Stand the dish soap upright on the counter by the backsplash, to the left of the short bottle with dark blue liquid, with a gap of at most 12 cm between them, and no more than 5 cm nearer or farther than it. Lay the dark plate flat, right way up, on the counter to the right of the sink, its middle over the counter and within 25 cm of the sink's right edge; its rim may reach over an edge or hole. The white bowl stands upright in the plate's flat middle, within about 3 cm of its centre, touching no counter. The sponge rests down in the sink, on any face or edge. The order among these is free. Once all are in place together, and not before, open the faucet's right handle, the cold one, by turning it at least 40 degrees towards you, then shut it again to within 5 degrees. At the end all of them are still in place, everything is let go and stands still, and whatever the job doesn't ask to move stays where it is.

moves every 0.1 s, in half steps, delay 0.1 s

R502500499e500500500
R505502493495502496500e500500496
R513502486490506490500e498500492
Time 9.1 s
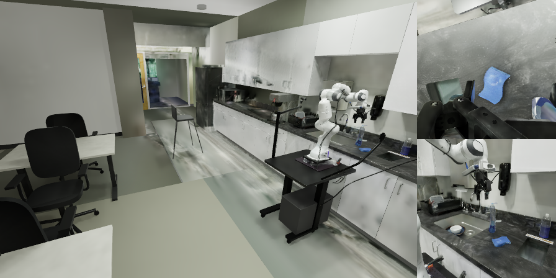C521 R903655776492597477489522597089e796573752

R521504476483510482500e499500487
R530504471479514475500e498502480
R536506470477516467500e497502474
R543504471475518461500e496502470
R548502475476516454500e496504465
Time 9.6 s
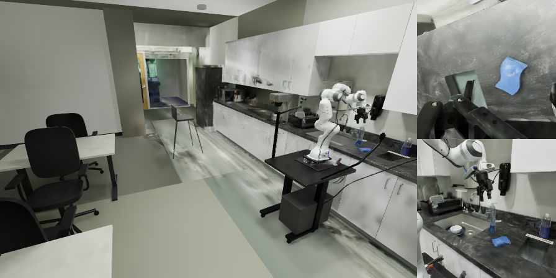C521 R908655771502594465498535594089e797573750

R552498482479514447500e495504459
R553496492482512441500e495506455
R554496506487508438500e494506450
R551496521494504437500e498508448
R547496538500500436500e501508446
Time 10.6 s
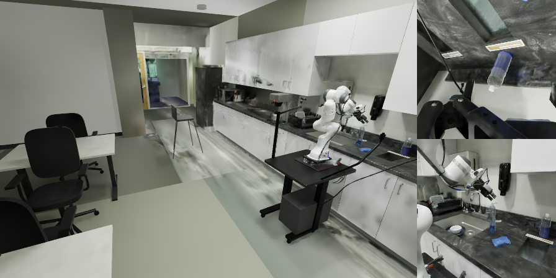C521 R930655781561566455529534590089e803574738

R492520602532476463500e519512450
R482522598533476469500e520512454
R477522592532476475500e520512459
R472520580528478481500e519512461
R471518570526480485500e517510465
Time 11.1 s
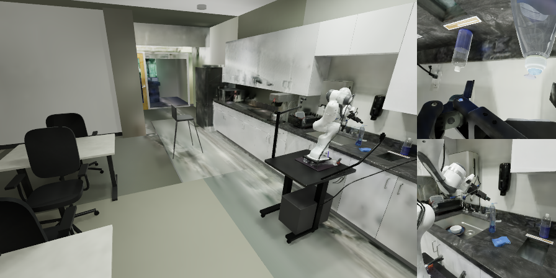C521 R929659801580556476520512597089e807575733

R475514553522484490500e512510468
R481508534518488494500e507508473
R487502517512494497500e502508476
R492498507508496498500
R494496501506498499500
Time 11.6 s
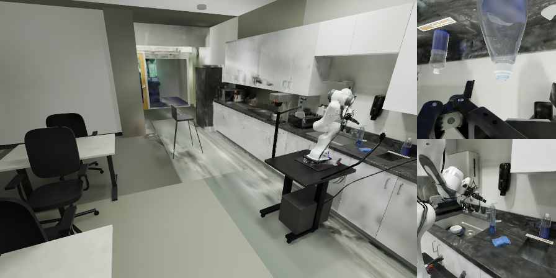C521 R926662809584553487513503599089e809576731

R496496500506498499500
R496498500506498499500
R496498500506498499500
R496498500
R496498500
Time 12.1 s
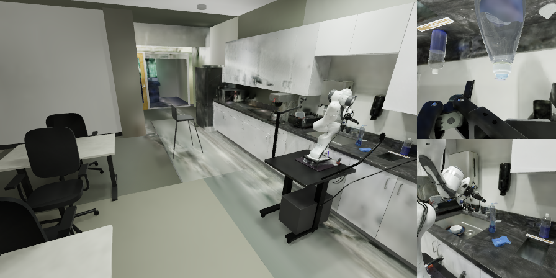C521 R926662809584553489513501599089e809576730

hold
hold
hold
hold
hold
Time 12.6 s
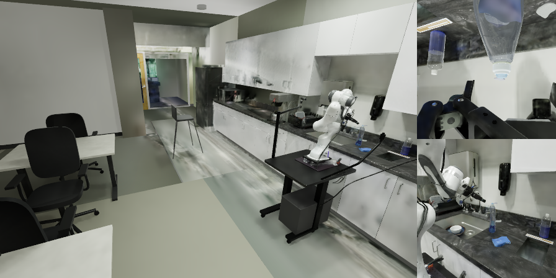C521 R925662809584553490512500599089e809577728

R513528495
R525556490
R530570488
R544578488
R558576492
R561564497
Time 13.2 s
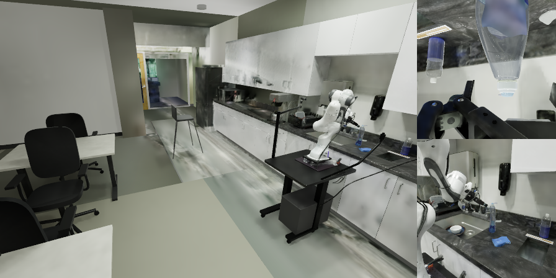C521 R928671807584553492511498599089e812576733

R576556500
R586552501
R587546503
R567532505495502499500
R547518510494502497500
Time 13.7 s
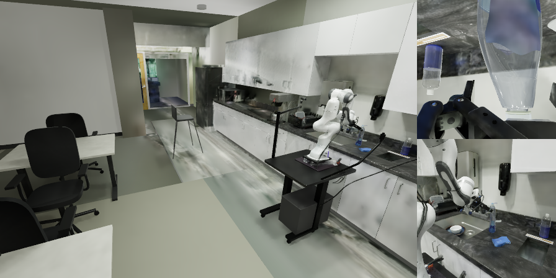C521 R938681804584554491512498599089e818574747

R530508513
R520502511
R517500509499500498460
R515500505499500498460
R512500505499500498460
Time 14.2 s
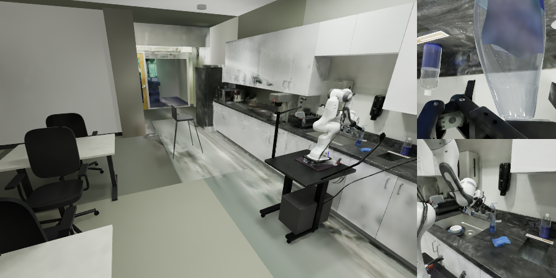C521 R942682805584553490512500599082e821574754

R508502502499500498460
R505502501500500500460
R503502501500500500460
R500502500500500500460
R497502499500500500460
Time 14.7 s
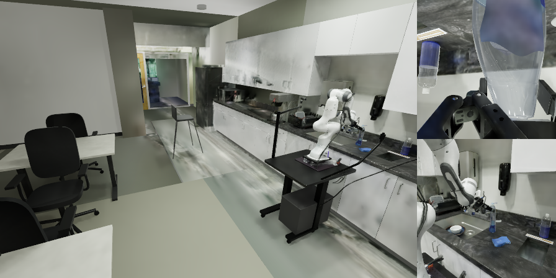C521 R943682806585552490512500599061e821574756

R497502499
R496502498
R496502498
R496502498
R496458498
R496412498
R496412498
R498420497
R497440490
R497460488
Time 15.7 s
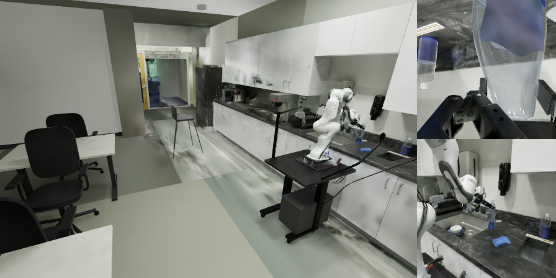C521 R943675807584553491511498599061e820574751

R495470487
R494474490496502500490
R495476491
R496482493
R497490495
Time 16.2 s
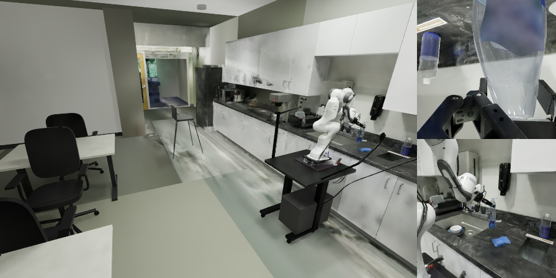C521 R943672806584553490512499599061e818574748

R498496497
hold
R501504502
R502504503
R502502503
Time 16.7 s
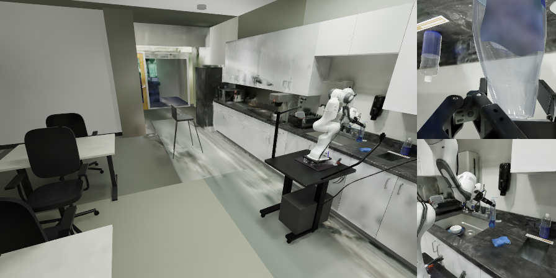C521 R942671805584553490512500599061e818574745

R504502502
R504502502
R504502502
R504502502
R504502502
R530502488499504498490
R557502474499506498490
R582502462500510500490
R595504457500510500490
R601506458503508501490
R603508462503508501490
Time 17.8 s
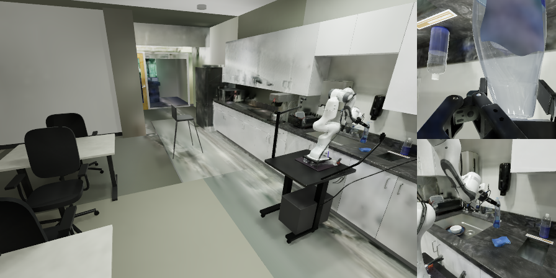C521 R952671799584553485517501599061e821574752

R604508463503508501490
R604508463502508499490
R603506466502508499490
R605506465502508499490
R605506462502508499490
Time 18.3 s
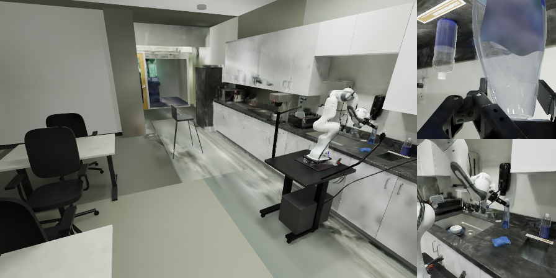C521 R968672790582553479524501597061e828577766

R605504462499506498490
R606502460499506498490
R606500460499504498490
R607498461499504498490
R605498462499504498490
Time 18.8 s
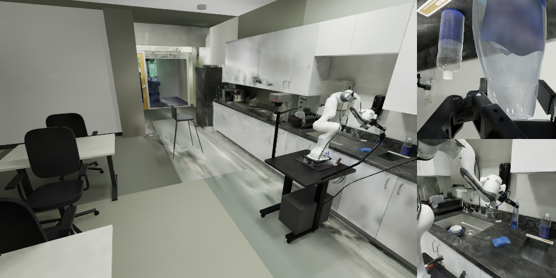C521 R984673781580554473532500595061e839584778

R606498464499504498490
R603496466499502498490
R580494479
R569502483500498496490
R560506488500498496490
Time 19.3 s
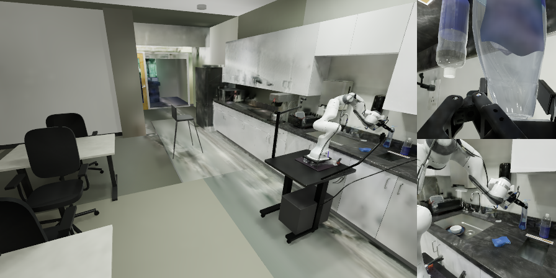C521 R999675773578554468537501593061e850592781

R556510489
R551508492501498497490
R539510496
R529508502
R521506504501494497490
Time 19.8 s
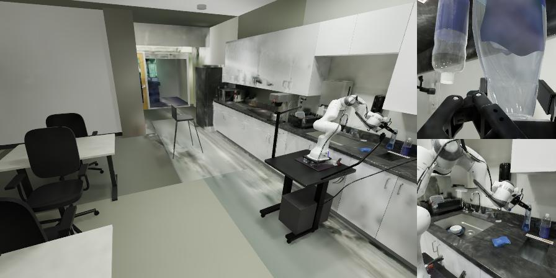C521 R999679770577554466540501592061e856597783

R516506507501494497490
R515504505502494496490
R514504504502496496490
R513502502504496495490
R512504500502496496490
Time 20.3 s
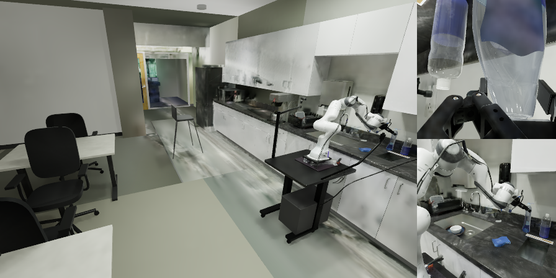C521 R999682771577554466539502592061e858599784

R510502501
R508502502
R507502500
R507502500
R507502500
R507502500503498498528
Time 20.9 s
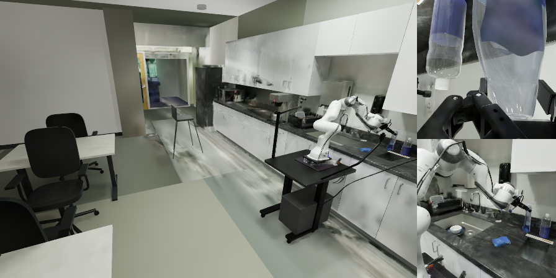C521 R999682771578553467538502592061e858600784

R504502500502498499528
R503502501502498499528
R500500500500500500522
R500498500500500500513
hold
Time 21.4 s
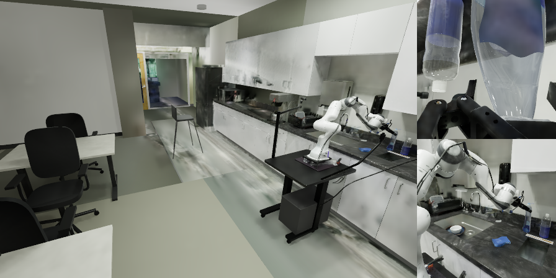C521 R999683771579553468537500593086e859601784

hold
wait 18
R496502498
R468502509503500510500
R440502521507500519500
R445500520507500517500
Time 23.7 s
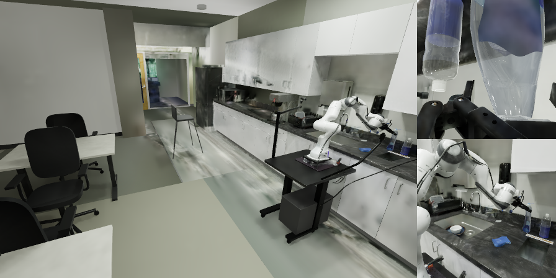C521 R999683772578555469537501593089e858599783

R428496523510500522500
R416500523510500526500
R401514516512498532500
R393524506511494535500
R406524497508492530500
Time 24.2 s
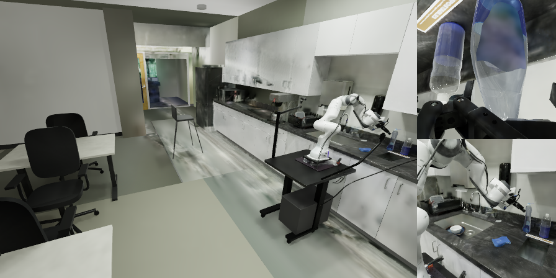C521 R995683778569567473536501593089e852591776

R409534483507490528500
R412544475506488531500
R416550470506488531500
R415554468506486531500
R414554467506486531500
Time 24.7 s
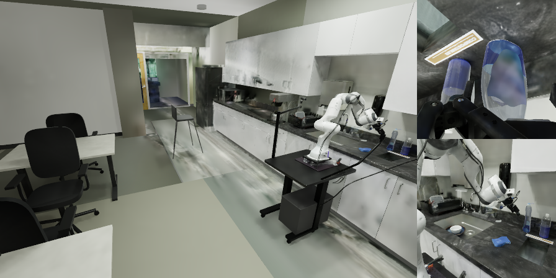C521 R979690777556581481528504596089e845584767

R417552467505486529500
R417550467505486529500
R414550467505486529500
R418548466505488529500
R418550466505488529500
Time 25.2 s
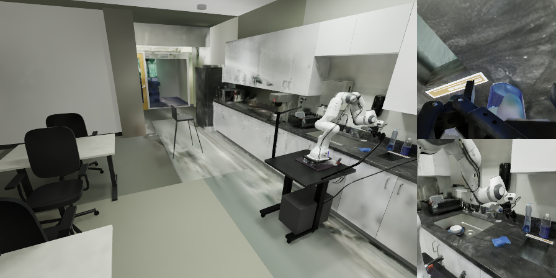C521 R964699773540591489515505599089e841581762

R419550464505488529500
R424548465505488529500
R423548463505490529500
R426548464505490529500
R432546465506492527500
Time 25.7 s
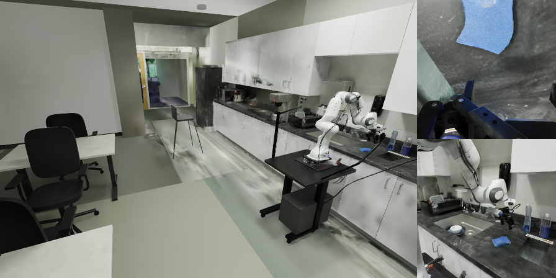C521 R948708770522598495502504600089e839580759

R454534471504496519500
R462528474504498514500
R467524475504498514500
R468524477503500512500
R474520476502502511500
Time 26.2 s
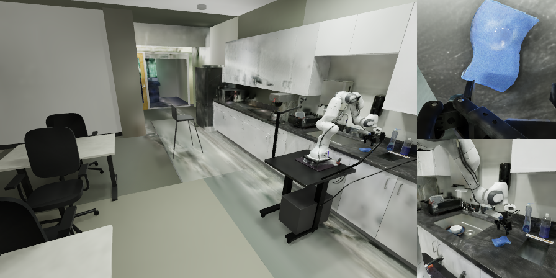C521 R938714767509600498494502600089e838580758

R479518475502502508500
R484516477502504508500
R487514477502504508500
R490514478501506506500
R491514480501506506500
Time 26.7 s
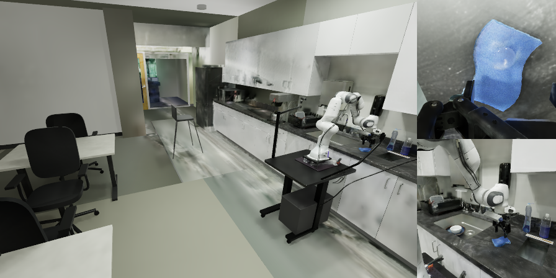C521 R933717766502600499490501599089e838580758

R492514479503506505500
R498512480502506503500
R502510480501508502500
R506508483500508500500
R507508484500508500500
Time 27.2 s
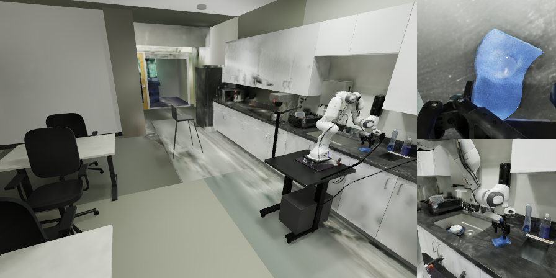C521 R931718765500600500488500599089e839580758

R509508483500510500500
R508508482500510500500
R509508483500508500500
R506508487500508500500
R508508493
R508506498
R507504500
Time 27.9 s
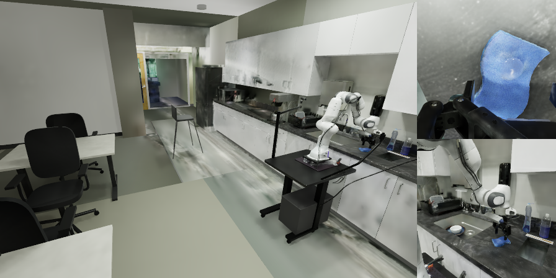C521 R931718763499600500491500600089e839580757

R508502502
R509500504
R506500503
R504500502
hold
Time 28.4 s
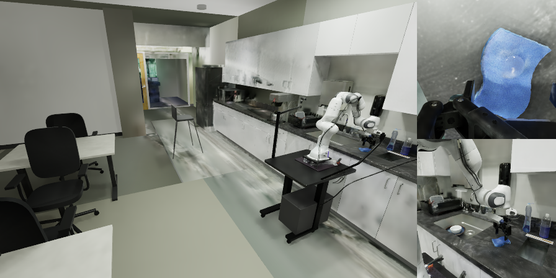C521 R932719763499600500492500600089e840580757

hold
hold
hold
R495526496499504498500
R492550491499508498500
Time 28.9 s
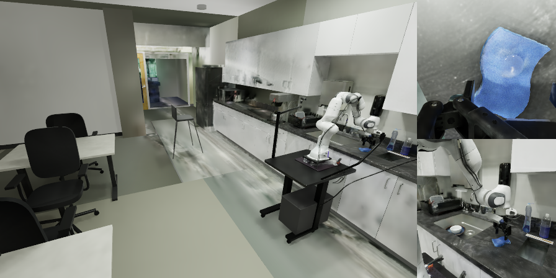C521 R932719763500600500492500600089e840581757

R488552491500508500500
R487540494
R492520498
R496504500
R496496500
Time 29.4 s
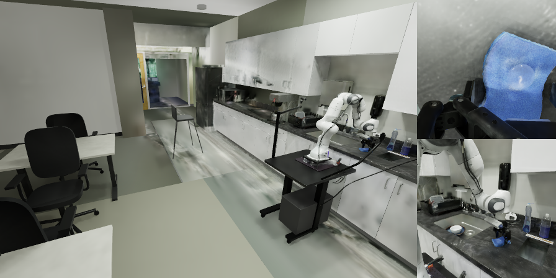C521 R931726762499600500496500600089e844583758

R496496500
R496496500
R496496500502500499460
R496496500500500500460
R496496500500500500460
R494496501500500500460
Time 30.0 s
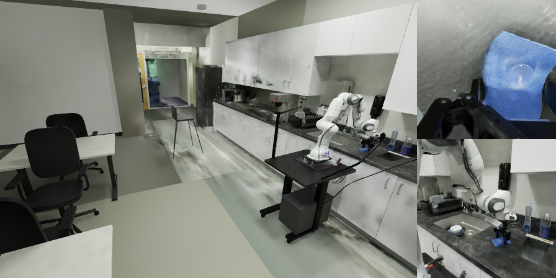C521 R932726762500600500497500600073e844583758

R494496501500500500460
R494496501500500500460
R496498500500500500460
R496498500500500500460
R498498501500500500460
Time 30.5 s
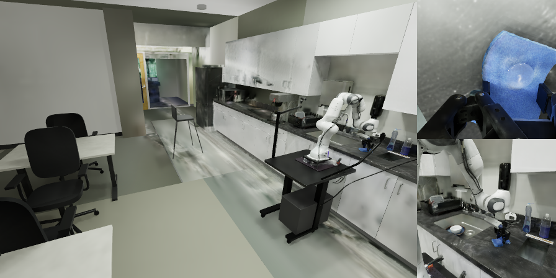C521 R931726762500600500497500600056e843582758

hold
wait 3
R500456500
R500410500
R498414501
R497434499
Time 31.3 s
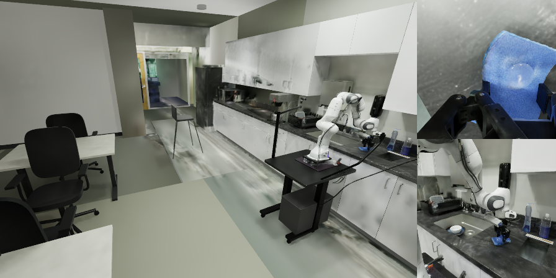C521 R931721762501600500497500600055e841581757

R494466497
R493492495
R493506495
R493508495
R497506495
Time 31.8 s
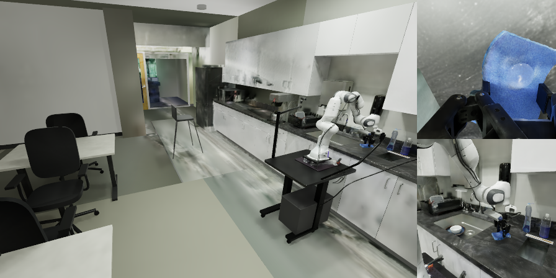C521 R931714763501600501497499600055e835578757

R500504496
R504504495
R505502497
R506502499
R507500500
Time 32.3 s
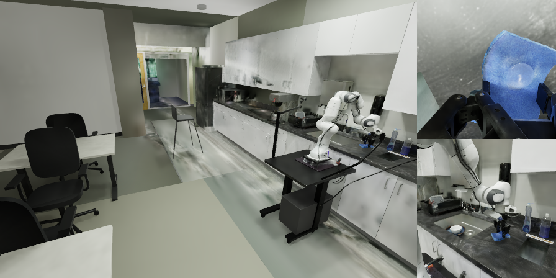C521 R930714762500600500497500600055e835578757

R507500500
R505500501
hold
hold
hold
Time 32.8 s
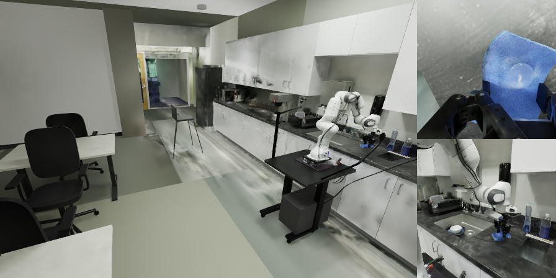C521 R931714762500600500497500600055e836579757

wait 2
R501500530500496500490
R504500560500492500490
R508500586500490500490
R506500575500492500490
R507502577500492500490
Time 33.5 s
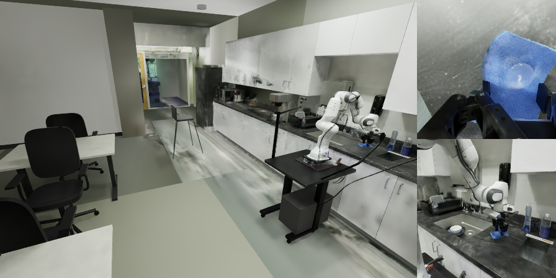C521 R931714770500600500493500600055e836579759

R508502578500490500490
R510502586500490500490
R509502571500492500490
R508502574500492500490
R510502577501490502490
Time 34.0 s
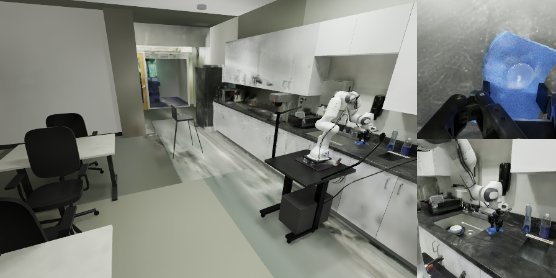C521 R933714785500600499487501599055e838580762

R511502588501488502490
R510502573501490502490
R509504576500492500490
R511504579500490500490
R511504588500490500490
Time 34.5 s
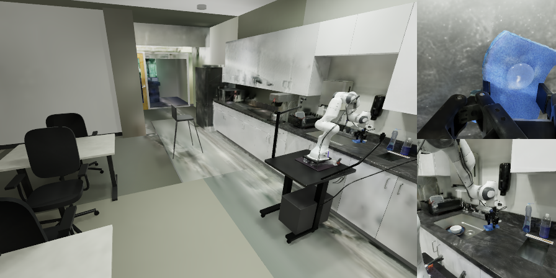C521 R934714799500600499481501598055e841582766

R510504573503492501490
R510504577503492501490
R511504579501490502490
R511502591501490502490
R509502576500492500490
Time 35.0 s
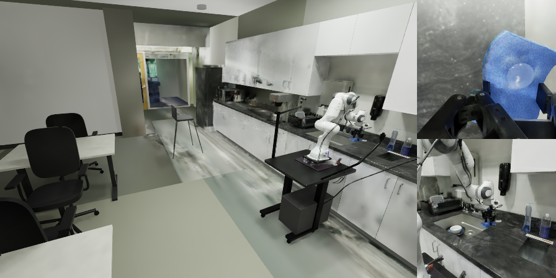C521 R935714813500600500475500597055e844585771

R511504579500490500490
R510504582501490502490
R513502591501490502490
R511502575501492502490
R511506579501492502490
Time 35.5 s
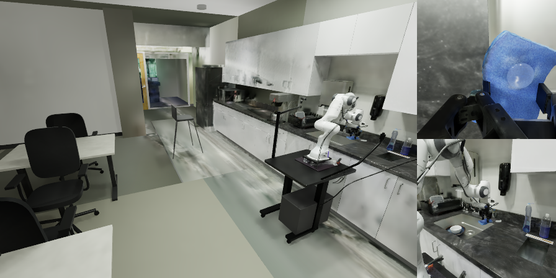C521 R936714828500600499469501595055e848588776

R513510583503490501490
R514510593503488501490
R512510576501490502490
R509534564501494502490
R509558552501494502490
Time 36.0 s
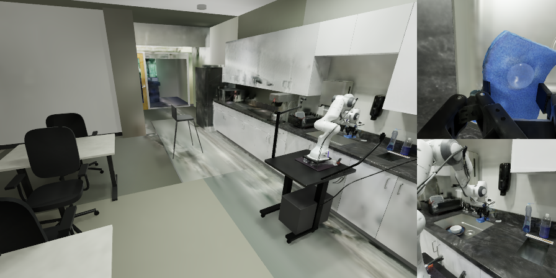C521 R938715842500600499463501593055e852594782

R509578548
R509594536
R510600529
R510602522505498497490
R512576516505500497490
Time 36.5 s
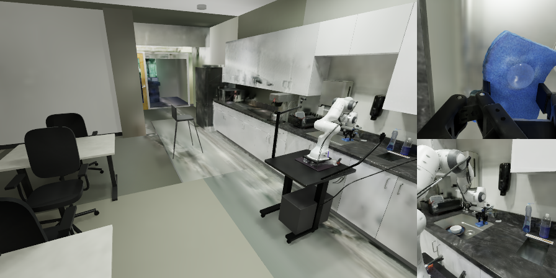C521 R938730847499600497461502592055e858602787

R511574515505500497490
R511576515505500497490
R511582515507500496490
R510570513505500497490
R510566510505500497490
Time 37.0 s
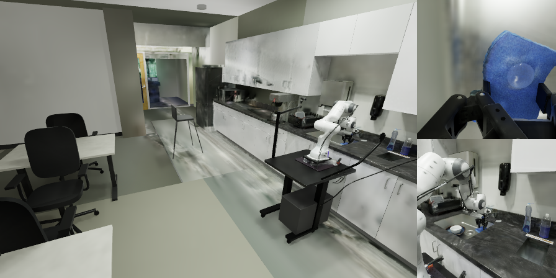C521 R938745848498600498461501592055e863610790

R513554511505500497490
R513546511504500495490
R512540509504500495490
R510534510504500495490
R510528510504500495490
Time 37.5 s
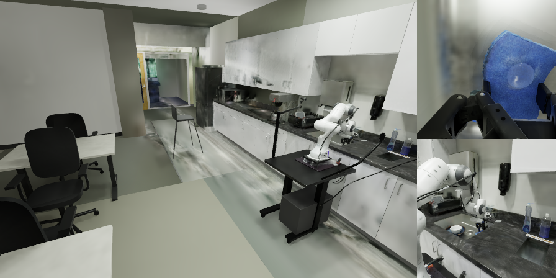C521 R938755848498600498460501592055e866616792

R510524510504500495490
R510522510505502497490
R508520509505502497490
R508520509505500497490
R508516509506500494490
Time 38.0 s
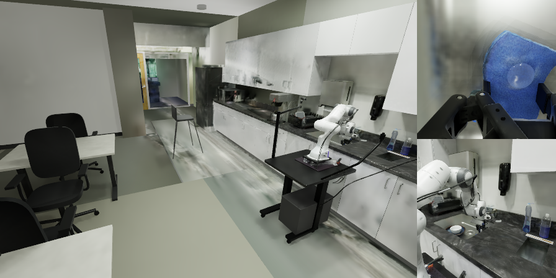C521 R938759848498600497461501592054e868619793

R509510508506500494490
R508506507504500495490
R507502508
R507500508
R507500508505500497534
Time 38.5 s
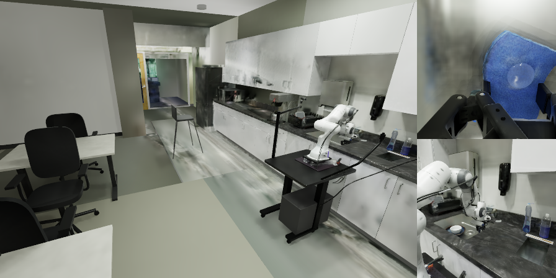C521 R938761849499600498460501592054e868620793

R505500504503500498534
R502502503502500499534
R500502500502500499528
R498502501502500499519
R497502499500500500510
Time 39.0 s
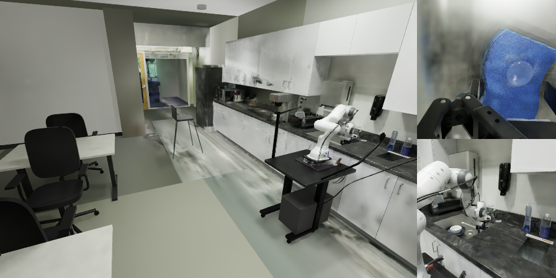C521 R939761850500600500460500592082e868620793

R496500498
R496500498
R496498498
R496498498
R496498498
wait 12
R496450500503500501500
R491406505504500502500
R465402520519500510460
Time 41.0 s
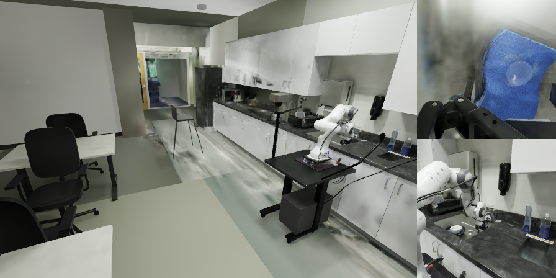C521 R939759850501600500460500592089e868619792

R437414531531500517460
R438448524529498518460
R432476526536496518460
R429494536543496519460
R445502532536496514462
